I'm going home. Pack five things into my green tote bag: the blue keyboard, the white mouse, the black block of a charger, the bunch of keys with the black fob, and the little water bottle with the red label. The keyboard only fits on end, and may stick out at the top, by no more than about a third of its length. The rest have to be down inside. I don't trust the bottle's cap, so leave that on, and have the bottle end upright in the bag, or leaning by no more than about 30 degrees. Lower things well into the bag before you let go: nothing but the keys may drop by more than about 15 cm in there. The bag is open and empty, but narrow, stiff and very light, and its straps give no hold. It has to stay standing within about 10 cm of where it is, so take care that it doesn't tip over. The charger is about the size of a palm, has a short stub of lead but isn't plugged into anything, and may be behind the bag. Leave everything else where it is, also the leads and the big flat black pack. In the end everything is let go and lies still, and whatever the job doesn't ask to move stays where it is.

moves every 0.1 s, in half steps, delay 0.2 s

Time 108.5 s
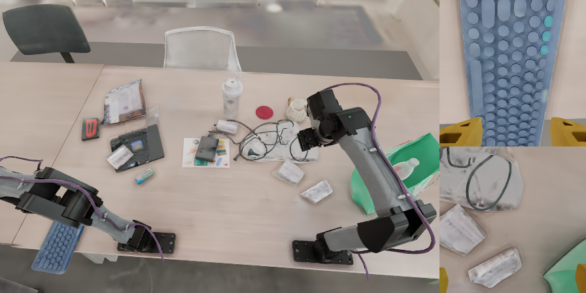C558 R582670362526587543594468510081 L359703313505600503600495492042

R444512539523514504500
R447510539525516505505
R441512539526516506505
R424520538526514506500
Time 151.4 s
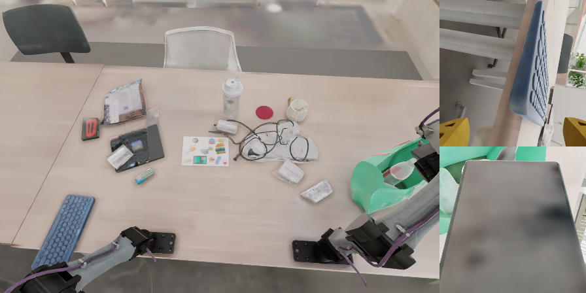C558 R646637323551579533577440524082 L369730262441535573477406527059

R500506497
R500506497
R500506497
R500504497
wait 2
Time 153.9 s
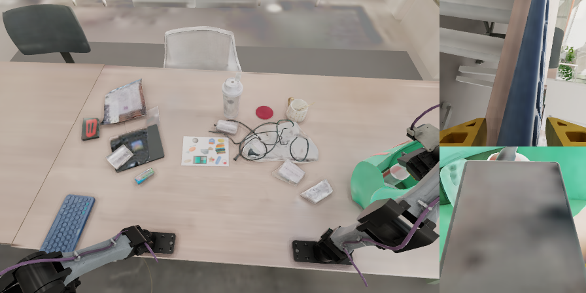C558 R651656330536592517585460534082 L361733276443528577480404520025

R510566513480506520490 L494460500496502505484
R507566511480506520490 L502468501489506501488
R502564510478506520490 L503456500484506500483
R498564506478506520490 L503438500483504501484
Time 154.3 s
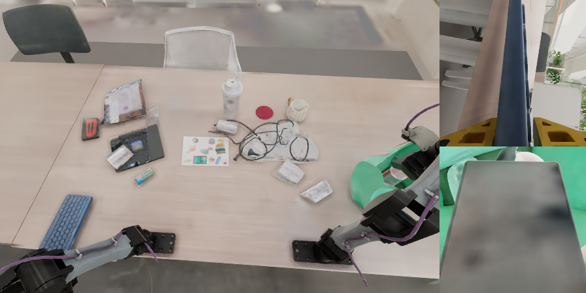C558 R653663333530595511588468536082 L359726276440522577482403513017

R493562502478504520490 L501420498484502500484
R488558495478504520490 L503416500487500500490
R486550491479504519490 L503418503495496496490
R488540490482506516490 L503436505504494495490
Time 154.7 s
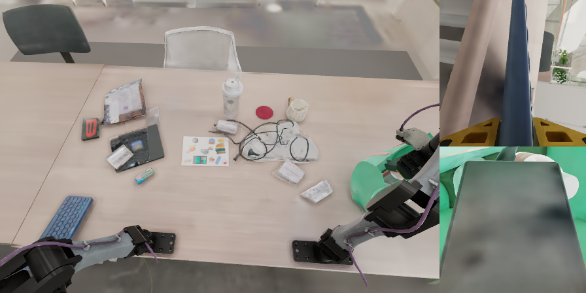C558 R653670335523597505589477539082 L359717275441529575484404525016

R486538486482506516490 L502436507511494496490
R484538484482504516490 L499434510517492496490
R483540483482504516490 L499430510520492498490
R482540485483504517490 L497424510520492501490
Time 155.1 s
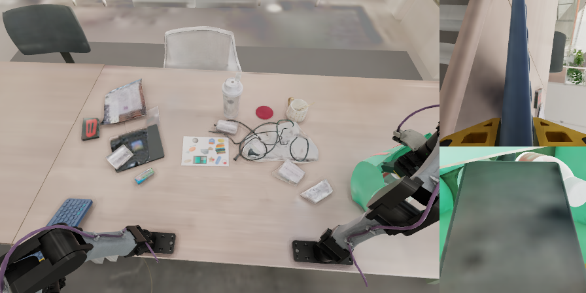C558 R653672335522598503590479539082 L360713274441534573482406529016

R483536486484504516490 L497428510519492503490
R485532487484504516490 L495430509519494503490
R486530488484504516490 L494432508517494504490
R486532488484504516490 L494432508517494504490
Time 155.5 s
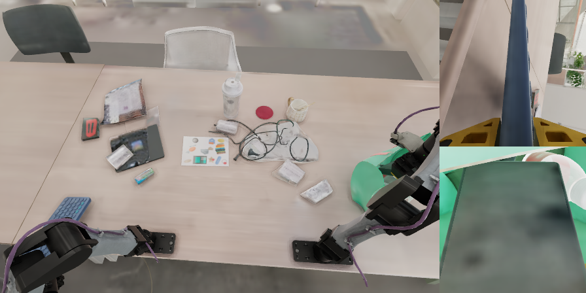C558 R652674335520598501590482540082 L360709274440535572480406529016

R485532487484504516490 L491430505516492506490
R483528486486504514490 L490430502515494507490
R483528486486504514490 L490436502516494508490
R485526487486504514490 L489444504516494508490
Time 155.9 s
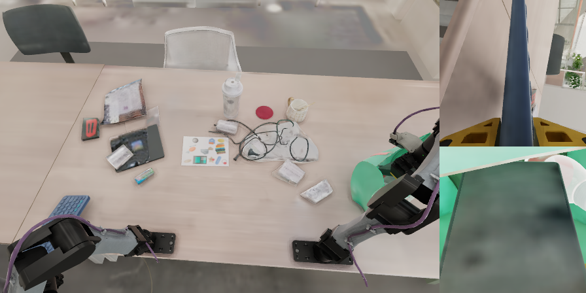C558 R652676335519598500590483540082 L360707275440535572479406528016

R486524486487504513490 L489446504516496508490
R486522486487504513490 L489446504515496510490
R486522486487504513490 L489446504515496510490
R487520487488504511490 L489450504512496510490
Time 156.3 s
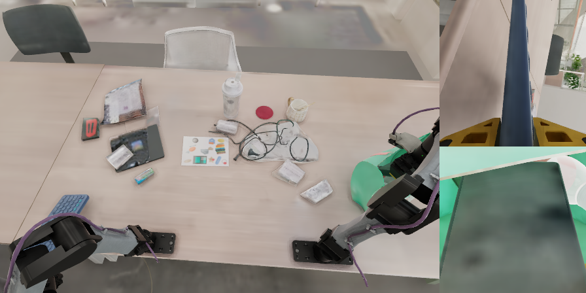C558 R652676335518598499590484540082 L361706275440535572477406527016

R487514487489502509490 L490456502512496510490
R487508487492502506490 L490468502514496509490
R491502489493500505490 L493480502510496506490
R494500492 L496490502507498504490
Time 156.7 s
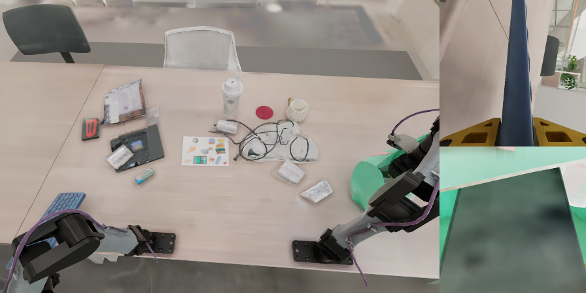C558 R651679335515599496591488539082 L360701275439531572480405524016

R497500495 L497496500
hold
hold
hold
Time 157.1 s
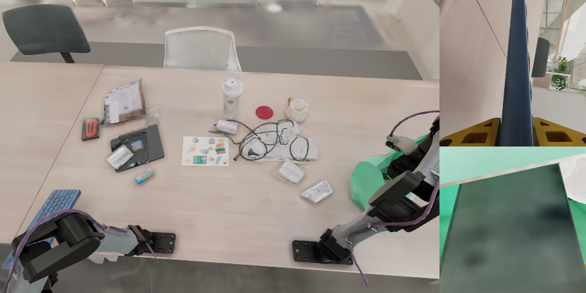C558 R650679333513599493591491539082 L359699275437528573481404520016

hold
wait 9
R502498501501500498514 L494498529500508500490
R502496501501500498512 L488492558504514498490
R502496501501500498510 L487490565504516498490
